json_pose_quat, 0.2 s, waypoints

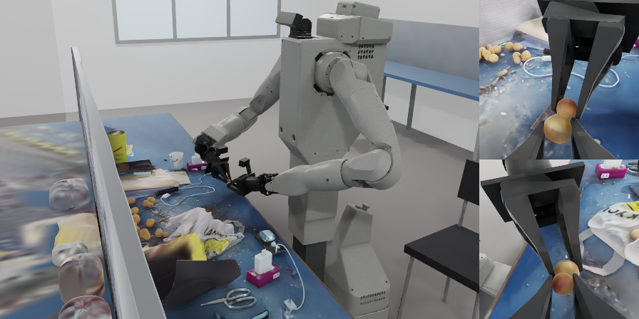R 408 19 146, -24 85 -47, 97 26 -2, 17. L 402 45 135, 55 -80 -25, -82 -57 -1, 23. Camera 991 1684 879, -33 -88 -34, -93 36 0
{"right": {"position": [0.408, 0.019, 0.146], "rotation": [0.414, -0.524, -0.677, -0.308], "gripper": 0.017}, "left": {"position": [0.402, 0.045, 0.135], "rotation": [0.282, 0.699, -0.371, 0.543], "gripper": 0.023}}

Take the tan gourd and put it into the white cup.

{"right": {"gripper": 0.013}, "left": {"position": [0.402, 0.045, 0.136], "rotation": [0.282, 0.698, -0.371, 0.543], "gripper": 0.020}}
